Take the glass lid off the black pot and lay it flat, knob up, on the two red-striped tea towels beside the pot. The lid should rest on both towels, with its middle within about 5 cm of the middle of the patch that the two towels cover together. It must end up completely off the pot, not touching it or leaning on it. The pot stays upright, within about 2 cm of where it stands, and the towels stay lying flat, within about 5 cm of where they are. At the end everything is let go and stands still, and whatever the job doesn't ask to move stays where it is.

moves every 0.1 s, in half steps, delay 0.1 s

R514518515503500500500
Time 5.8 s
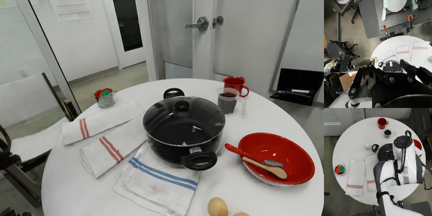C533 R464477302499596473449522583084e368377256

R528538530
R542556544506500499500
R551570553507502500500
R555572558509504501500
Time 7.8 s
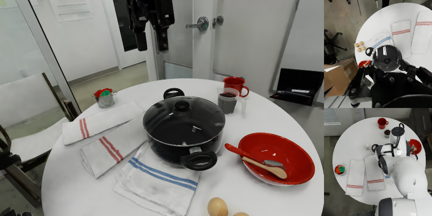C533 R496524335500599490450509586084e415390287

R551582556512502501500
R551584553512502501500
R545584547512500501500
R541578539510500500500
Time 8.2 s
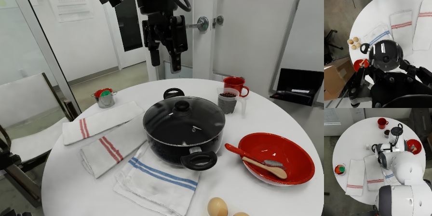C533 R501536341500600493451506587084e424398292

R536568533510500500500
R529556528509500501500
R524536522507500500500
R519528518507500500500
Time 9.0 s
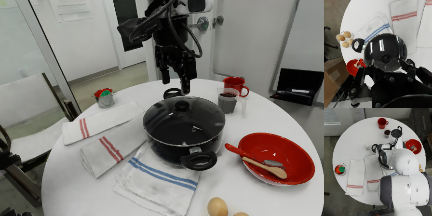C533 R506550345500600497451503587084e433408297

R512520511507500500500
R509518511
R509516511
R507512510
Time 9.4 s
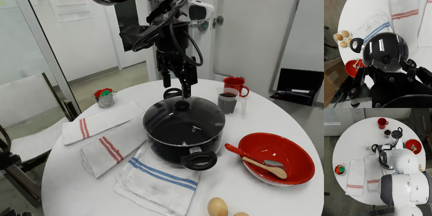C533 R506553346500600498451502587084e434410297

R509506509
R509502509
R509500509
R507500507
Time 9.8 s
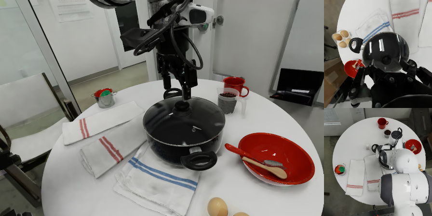C533 R507554346500600498451502587084e435411297

R507500507
R507500505
R505500503
hold
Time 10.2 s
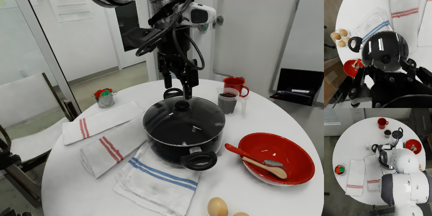C533 R507554347500600500451500587084e435411297

hold
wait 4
R508512503
R516522509
R521540512
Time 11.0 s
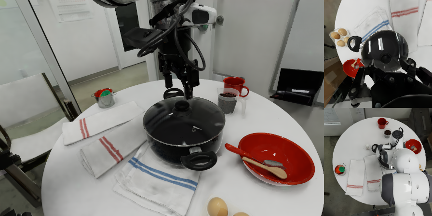C533 R508554347500600500451500587084e436412297

R524556515
R521560512
R516558509
R514544505
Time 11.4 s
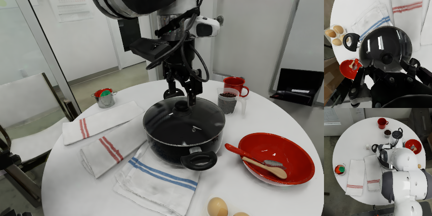C533 R510561349500600500451499587084e439418299

R510532502
R509516501498498499460
R507504500498498499460
R506498499498498499460
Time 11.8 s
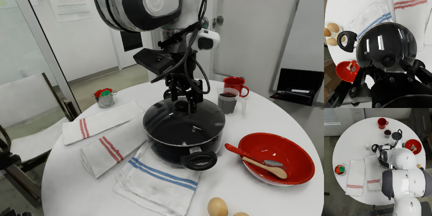C533 R511566349499600501451499587076e441422300

R504494498498500499460
R502494497498500499460
R501496496498500499460
R499498492497500500460
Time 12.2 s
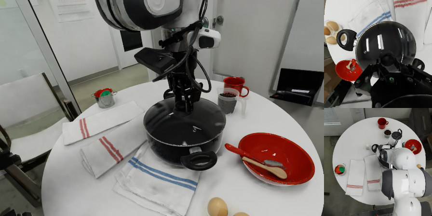C533 R511566350500600501451499587046e441422300

R499496492497500500460
R497490490497500500460
R497484490
R497466490
R497448490
R496432492
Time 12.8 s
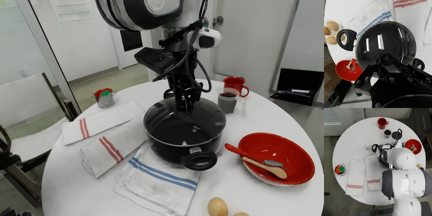C533 R512566350500600501451499587046e440422300

R496416492
R496416492
R493420490
R488438489
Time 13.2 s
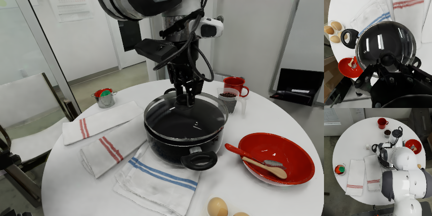C533 R513560351500600501451499587046e439419299

R485456487
R485466487
R486470488
R488470489
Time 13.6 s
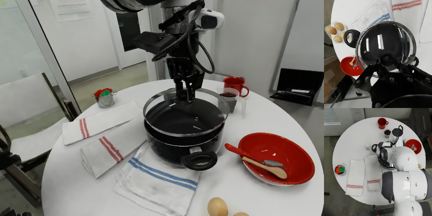C533 R513557350500600501451499587046e438417299

R489468492
R490470493
R492476494
R495486497
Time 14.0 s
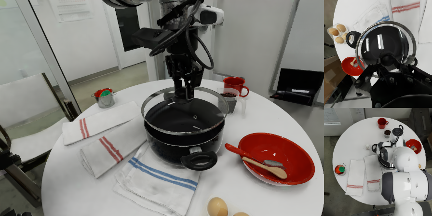C533 R512554349500600500451500587046e437415298

R497496498
R498504499
R502508501
R503506502
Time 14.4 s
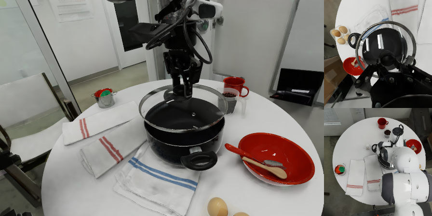C533 R511552349499600500451500587046e436413297

R505506503
R507504505
R507504505
R507504505
R507504505
R507504505
R484504513
R462504522
R435504533
R415502538
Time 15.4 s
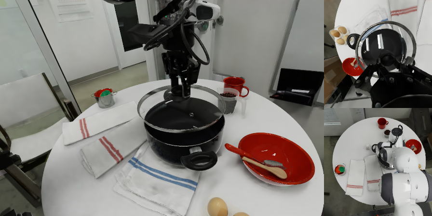C533 R510553349499600500451500587046e436413298

R418498530
R414490525
R410482520
R405480521
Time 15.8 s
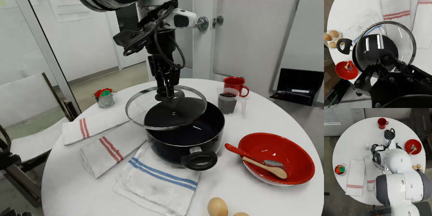C533 R498556357499600500450500587046e432412302

R399480522
R395480524
R395480524
R398480523
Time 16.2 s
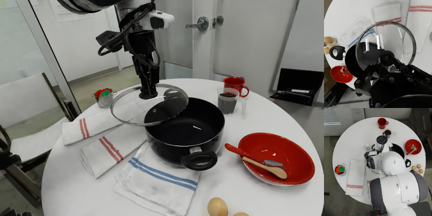C533 R484556362499600500451499587046e427408305

R399480522
R402482521
R402484521
R402484521
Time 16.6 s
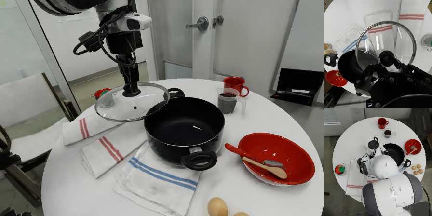C533 R470555368498600500451499587046e421406307

R403486520
R407500520
R411516518
R418526516
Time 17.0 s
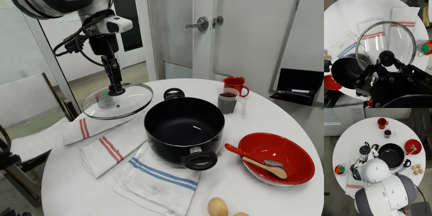C533 R456556373498600500451499587046e416405311

R439550511
R458572504
R474588502
R490598498
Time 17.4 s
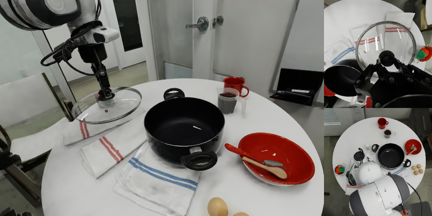C533 R446563376498600500451499587046e414408315

R502604501
R508592506
R509590509
R509588509
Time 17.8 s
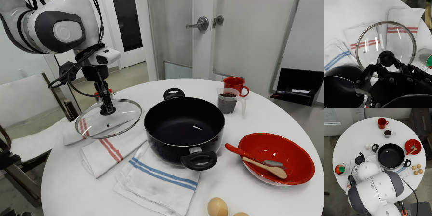C533 R444577374498600500451499587046e416417321

R506578509
R504570508
R504550508
R505534506
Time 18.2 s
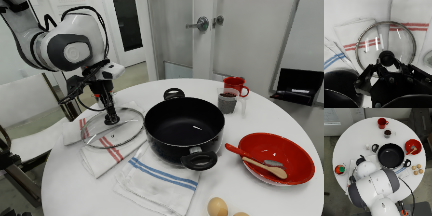C533 R445587375498600500451499587046e419426325

R504516505501498496539
R503514502501498496539
R501510498501498496539
R499508494500500497531
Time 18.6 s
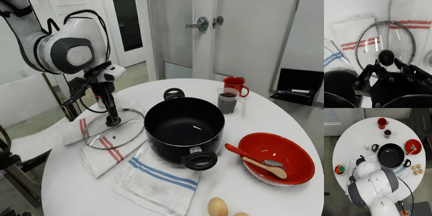C533 R446589376499600500451499587058e419428326

R494496491500500497522
R494480491497500498514
R494450488497500498505
R492420487
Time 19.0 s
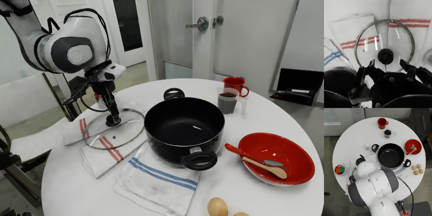C533 R446588377500600501451498587084e418427326

R488402479
R485394472
R481410467494500501500
R478432465494500501500
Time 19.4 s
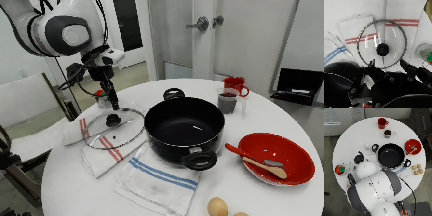C533 R448575380501600503451498587084e416419323

R477462464493500503500
R475484466493500503500
R478498469493500503500
R480502473493500503500
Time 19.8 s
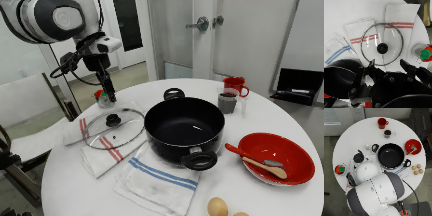C533 R448568379501600502451499587084e414412319

R481502475
R482502477
R485500482
R491496489
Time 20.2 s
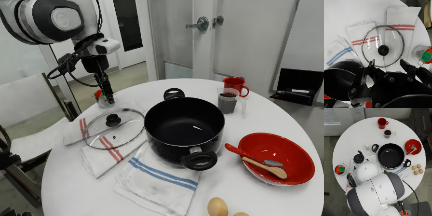C533 R446569376500600500451500587084e414412319

R495496494
R500496497
hold
hold
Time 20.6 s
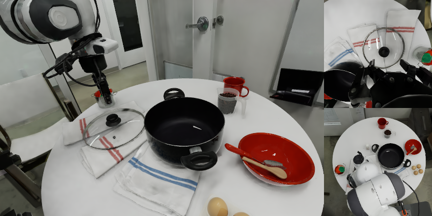C533 R445569375500600499451501587084e414411319

hold
hold
hold
hold
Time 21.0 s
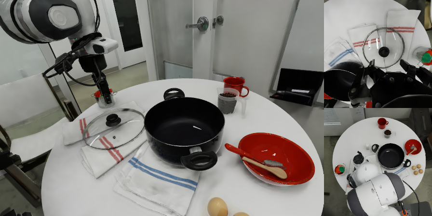C533 R445568375500600499451501587084e414411318

hold
hold
hold
hold
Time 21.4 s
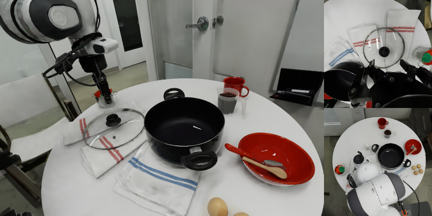C533 R445568375500600499451501587084e414411318

hold
hold
hold
hold
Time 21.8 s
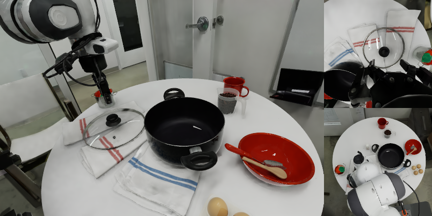C533 R445568375500600499451501587084e414411318

done
